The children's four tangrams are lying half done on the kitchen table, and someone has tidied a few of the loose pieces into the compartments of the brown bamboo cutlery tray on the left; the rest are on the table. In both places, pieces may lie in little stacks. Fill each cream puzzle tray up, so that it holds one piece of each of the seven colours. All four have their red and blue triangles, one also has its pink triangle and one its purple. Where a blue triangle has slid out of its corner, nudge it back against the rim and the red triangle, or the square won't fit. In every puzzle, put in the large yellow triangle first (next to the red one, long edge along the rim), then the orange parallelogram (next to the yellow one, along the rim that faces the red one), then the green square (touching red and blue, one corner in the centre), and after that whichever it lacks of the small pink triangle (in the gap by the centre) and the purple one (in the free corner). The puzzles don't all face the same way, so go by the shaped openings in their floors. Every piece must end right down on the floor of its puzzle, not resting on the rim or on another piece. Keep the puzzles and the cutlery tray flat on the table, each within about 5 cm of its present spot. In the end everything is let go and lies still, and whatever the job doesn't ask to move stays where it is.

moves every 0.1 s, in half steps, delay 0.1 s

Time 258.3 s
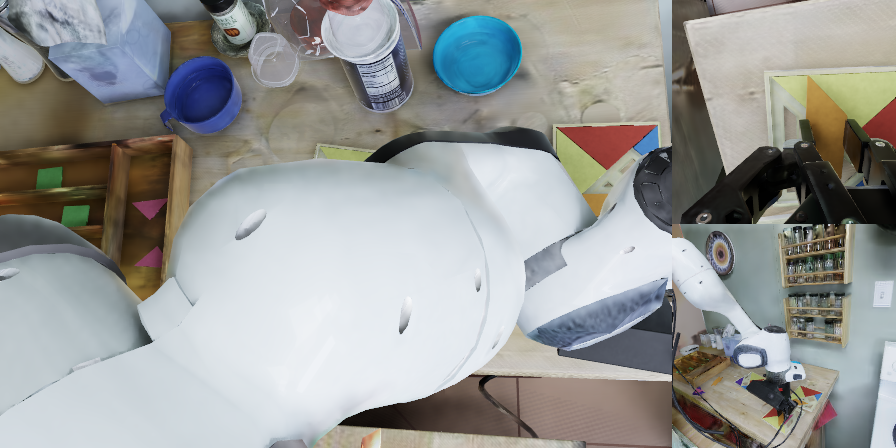C568 R531708290499600500402499520028e462560248

R540506506
R543506505500496496490
R539504507
R536506508
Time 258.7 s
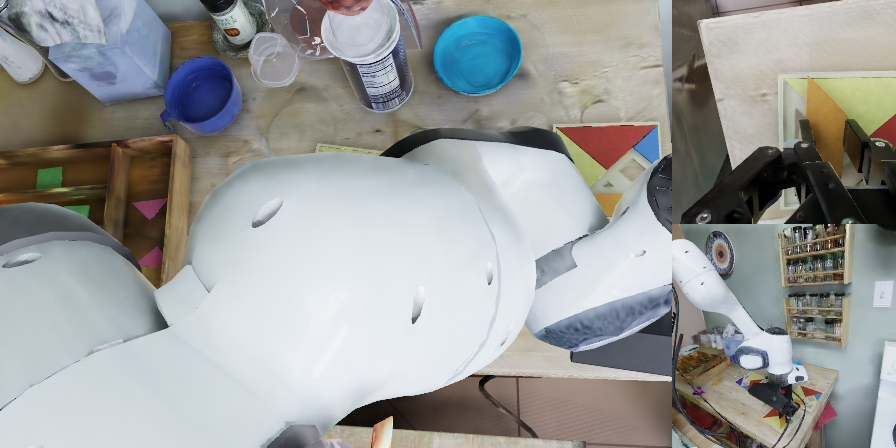C568 R534709289499600500402499518028e462560250

R532510508
R528508511
R528506511
R528502511
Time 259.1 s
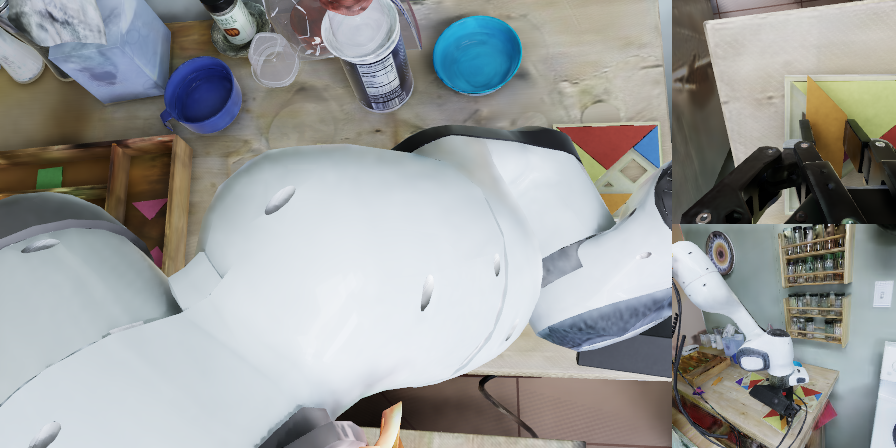C568 R534710288498600500402498517028e463561251

R527500512
R527500512
R527500512
R525500509
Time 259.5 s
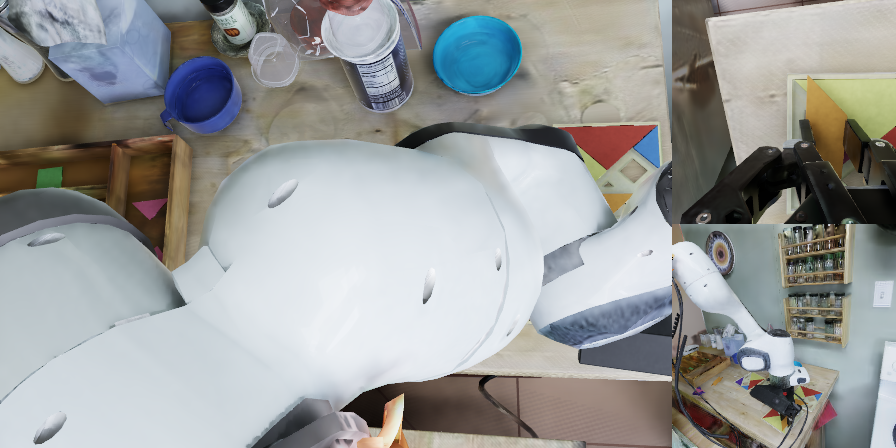C568 R535710289498600500402499517028e463561252

R518502505
R510502503
R504502502
hold
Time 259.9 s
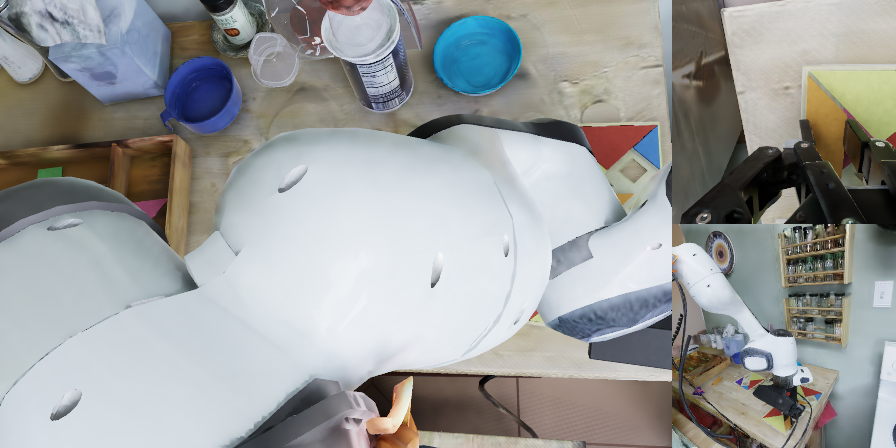C568 R538710290500600500402500517028e464562253

hold
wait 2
R496504498
R496510498
R496512498
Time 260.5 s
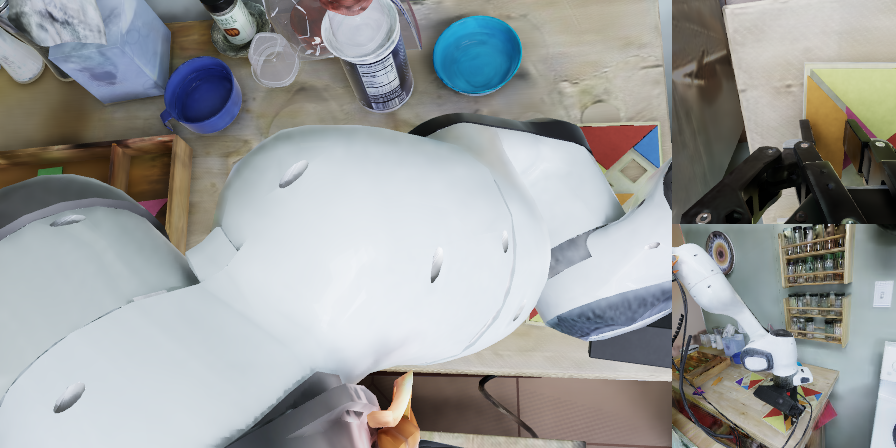C568 R538711290501600500402501517028e464563254

R497514496
R497512496
R499508497
R499504497
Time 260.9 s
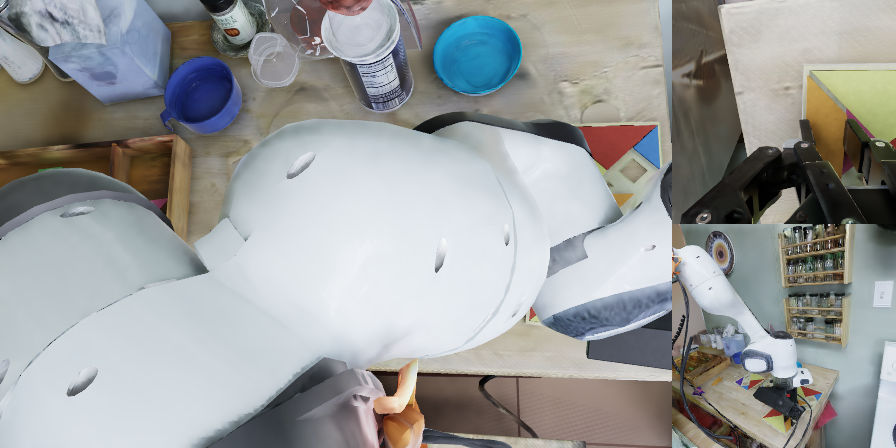C568 R538712290500600500402500518028e464563255

hold
hold
hold
R498502499500500500514
R498502499500500500505
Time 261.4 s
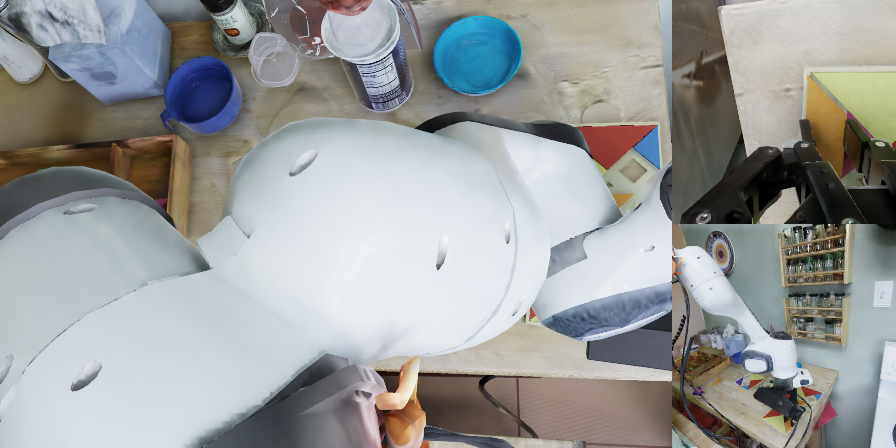C568 R538712290501600500402500517028e465564255

R498502499500500500505
hold
hold
hold
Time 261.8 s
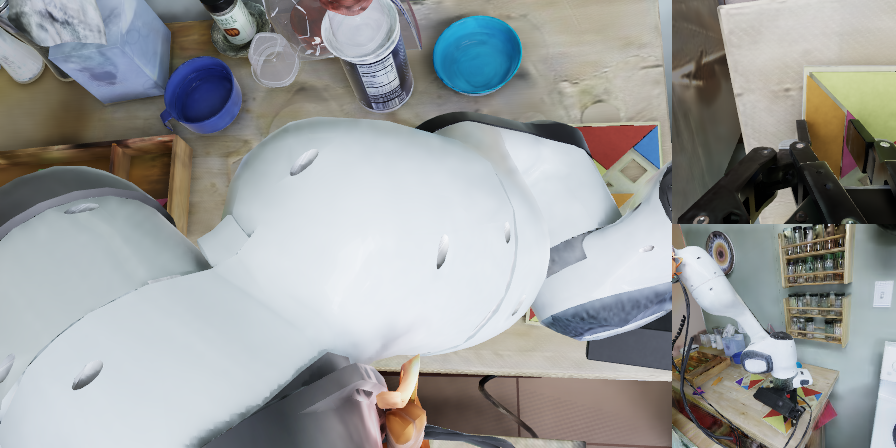C568 R538713290501600500402500517033e465564255

R496502498
R496502500
R493500501
R491500500
R491500500
R488498501
R490498501
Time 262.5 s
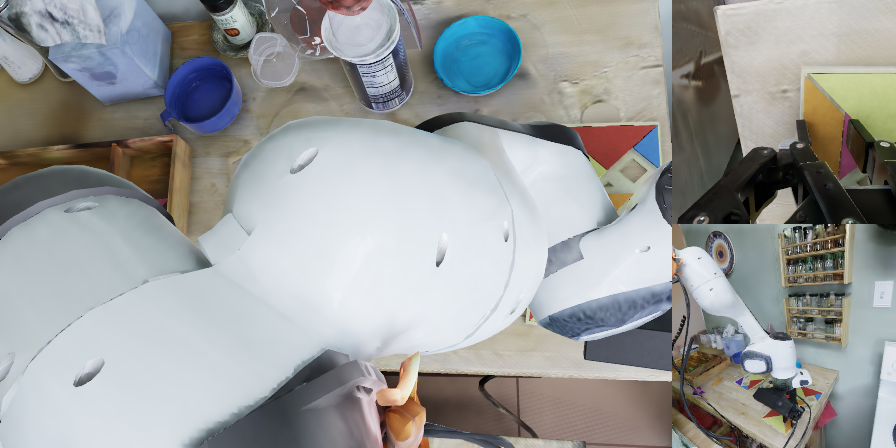C568 R537713290501600500401501517033e465564256

R490498501
R490500501
R490502501
R490502501
R490502501
R490502501
R490502501
R490502501
R490502501
R490502501
R491502500
R491502500
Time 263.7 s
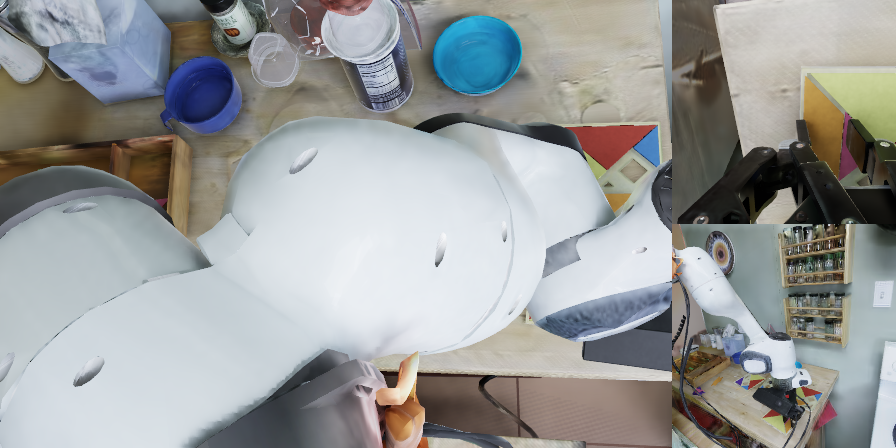C568 R537713290501600500401501517033e465564255

R491502500
R491502500
R491502500
R491502500
R496496500
R499490497
R499492497
R501494498
R501494498
R501496498
R499496497
R496496498
R494496499
R491496500
R492496498
R492496498
R495498497
R497498496
R497500496
